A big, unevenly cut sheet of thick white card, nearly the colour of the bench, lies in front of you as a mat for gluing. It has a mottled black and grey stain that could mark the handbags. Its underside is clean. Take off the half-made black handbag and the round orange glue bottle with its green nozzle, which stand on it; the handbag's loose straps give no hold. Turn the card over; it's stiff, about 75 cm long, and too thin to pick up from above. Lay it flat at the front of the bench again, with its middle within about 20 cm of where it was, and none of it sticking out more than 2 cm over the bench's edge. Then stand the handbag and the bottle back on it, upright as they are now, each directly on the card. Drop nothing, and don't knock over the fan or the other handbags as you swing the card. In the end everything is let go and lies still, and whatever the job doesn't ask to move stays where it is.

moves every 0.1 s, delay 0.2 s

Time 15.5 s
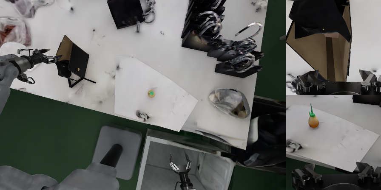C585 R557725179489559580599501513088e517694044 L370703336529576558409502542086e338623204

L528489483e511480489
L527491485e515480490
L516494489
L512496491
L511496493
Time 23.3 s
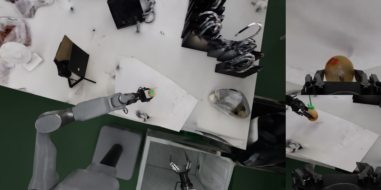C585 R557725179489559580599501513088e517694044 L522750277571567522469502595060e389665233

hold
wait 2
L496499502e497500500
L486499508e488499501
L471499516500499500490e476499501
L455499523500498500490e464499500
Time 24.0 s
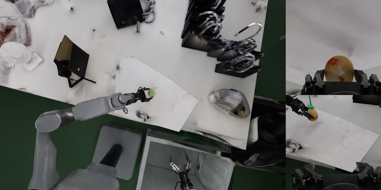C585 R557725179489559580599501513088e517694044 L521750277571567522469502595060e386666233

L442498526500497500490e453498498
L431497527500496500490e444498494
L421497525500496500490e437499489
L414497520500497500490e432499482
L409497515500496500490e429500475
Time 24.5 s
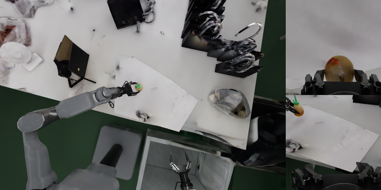C585 R557725179489559580599501513088e517694044 L494750290570567525465501594060e365666231

L407496508500496499490e429500468
L406496500499496499490e430501461
L407497493499496499490e434502454
L412498486500496499490e439503449
L419497481500496499490e446503446
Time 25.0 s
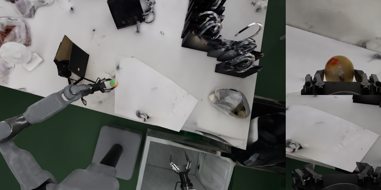C585 R557725179489559580599501513088e517694044 L447749295568567530459501591060e331666216

L427498476499496500490e454504445
L435498473500496500490e461504446
L446497473500497499490e468504448
L456498473500498499490e476504454
L466498478e483504462
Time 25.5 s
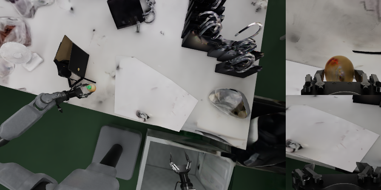C585 R557725179489559580599501513088e517694044 L408749286565567535452501588060e307668191

L477498483500499499490e488503472
L488499490e494502484
L497499494e498500493
L501499497
L502499499
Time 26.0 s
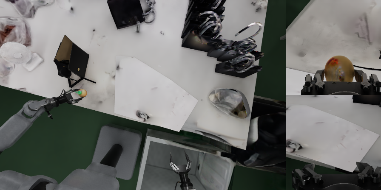C585 R557725179489559580599501513088e517694044 L394748278565567537450501586060e299669175

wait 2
R500501501e499501500
R499505503502502502500e496504499
R498511507505505504500e490509498
R495516510508507507500e485513498
R492520514509509509500e482517498
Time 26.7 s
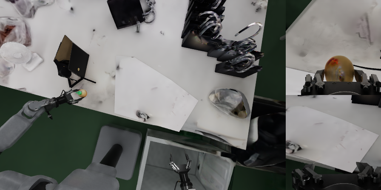C585 R558727180490557581599502510088e516695044 L394748277565567536450502587060e299669175

R490523517511511511500e479521499
R487524520512513514500e476524501
R486526521513516517500e473527502
R483527523513518519500e470529505
R479530524513520522500e469530507
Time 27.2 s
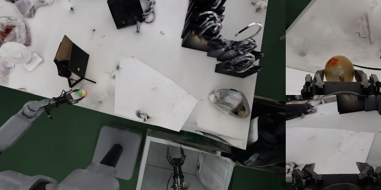C585 R555737188500540592597521491088e505704043 L394748277565567536450502587060e299669175

R474530525512521525500e469530510
R468533524509521528500e468530513
R461534525507519530500e469530515
R452534526506518532500e470529517
R444534525504516533500e470527519
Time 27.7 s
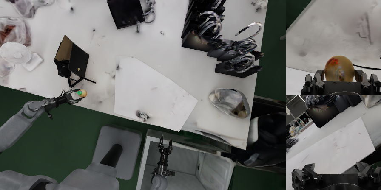C585 R545753200523527594570562465088e490719048 L394748277565567536450502587060e299669175

R436530525501512532500e472524519
R433525524500509530500e475521520
R431518523499506528500e478518519
R434513519498503525500e481515517
R442505516499502521500e485512514
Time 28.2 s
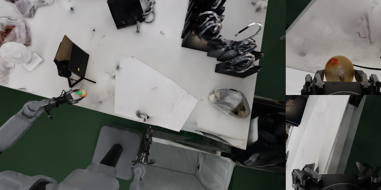C585 R517770211528540587517587454088e476731057 L394748277565567536450502587060e299669175

R455502512499501515500e489508511
R472500508499500509500e493505507
R489498504500500503500e497502503
R498498502
hold
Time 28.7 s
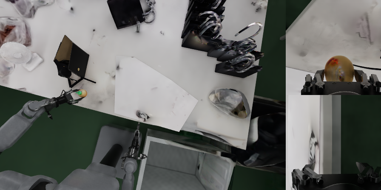C585 R495773217518549585491587451088e470736062 L394748277565567536450502587060e299669175

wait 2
R501500506
R503502512
R503502510e529510508
R503503510e538509507
R502504512
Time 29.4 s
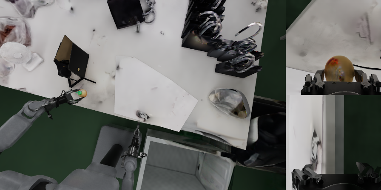C585 R496773220518549585491587452088e471738065 L394748277565567536450502587060e299669175

R503504515
R504504514e530509514
R503503510e537505511
R502503510
R502504512
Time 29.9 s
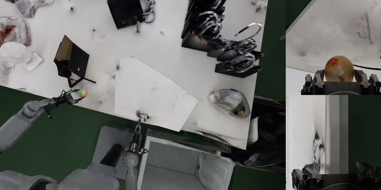C585 R498774226519549585490587452088e485743071 L394748277565567536450502587060e299669175

R504504514e523506516
R503503512e527504514
R501507507
R499512502
R500513499
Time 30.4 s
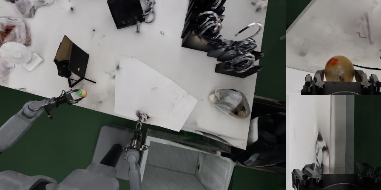C585 R499775231518549585491587452088e496745077 L394748277565567536450502587060e299669175

R500510499e512497500
R499510498e515497501
R499511498
R497511491
R496511485
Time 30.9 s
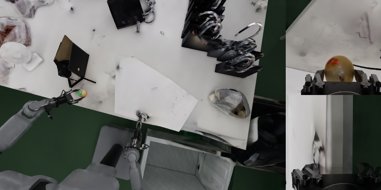C585 R499777232519547586491588454088e499745077 L394748277565567536450502587060e299669175

R495511480
R494511481497500501500
R494511481497500501500e506490487
R494511481497499501500e506489486
R493511480497499501500
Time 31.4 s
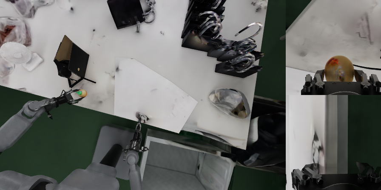C585 R498777228519546587491589455088e499742073 L394748277565567536450502587060e299669175

R494511481497500501500
R495511482497500501500
R495511483497500501500
R495511484497499501500
R495511485497499501500
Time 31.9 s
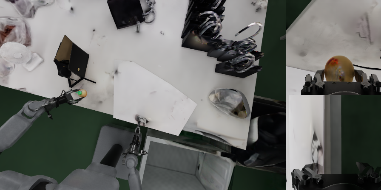C585 R497777221519546587491589455088e500738067 L394748277565567536450502587060e299669175

R495511486497500501500
R496511486497500501500
R496511489497500501500
R497511492497500501500
R498511493497500500500
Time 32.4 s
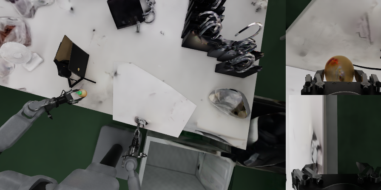C585 R496777217518546587491589455088e499735063 L394748277565567536450502587060e299669175

R499506497497500500500
R499501500497500501500
R500496504
R501492506
R501493505
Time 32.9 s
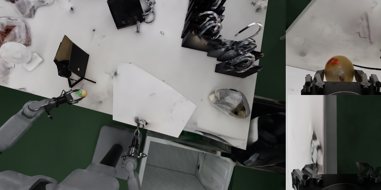C585 R495777217519548586491588453088e500735064 L394748277565567536450502587060e299669175

R501496502
hold
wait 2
R503499501500499500500
R504499502500498500500
R503505502
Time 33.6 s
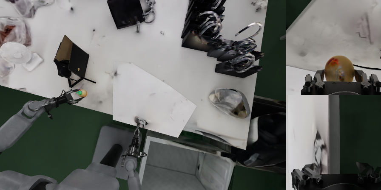C585 R495776219518549585491587452088e500736065 L394748277565567536450502587060e299669175

R501510501
R500513500
R499510500
R499510499
R498511498
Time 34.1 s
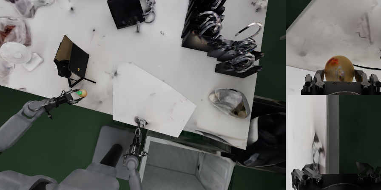C585 R497777220517547586492588453088e501736065 L394748277565567536450502587060e299669175

R497511491
R495511485
R494511482497500501500
R496511487497500501500
R497511492497500501500
